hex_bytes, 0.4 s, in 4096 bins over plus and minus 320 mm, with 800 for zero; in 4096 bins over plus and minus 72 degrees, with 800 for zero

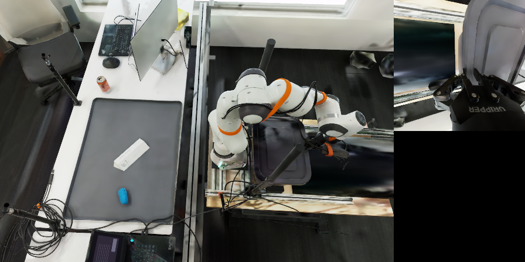R 584 1232 526, -27 96 1, -96 -27 6, 30. Camera 1463, 0 89 46, 100 0 0

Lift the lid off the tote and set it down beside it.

7FB8466DE8037FE7FEFFD
